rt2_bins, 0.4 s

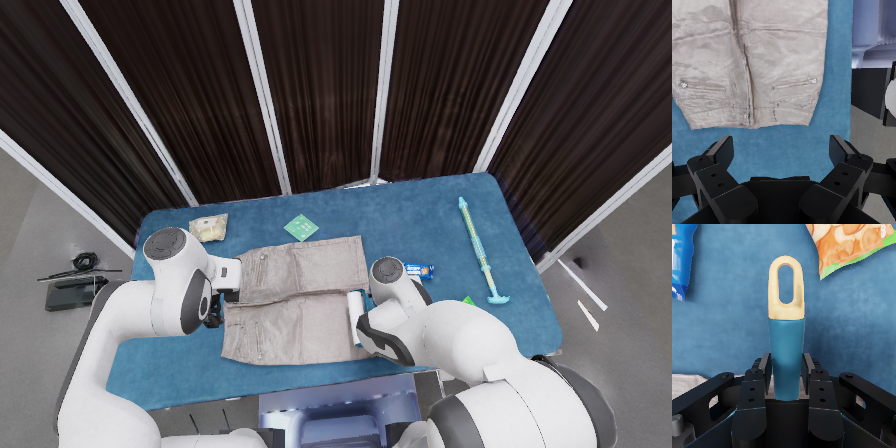R 362 -185 96, 1 -12 -99, -100 -8 0, 27. L 338 252 313, 1 1 -100, -100 -2 -1, 85. Camera 45 -36 1181, 50 0 -87, -4 -100 -2

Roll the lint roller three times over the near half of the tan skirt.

0 125 167 128 128 128 128 255 128 128 128 128 128 128 0
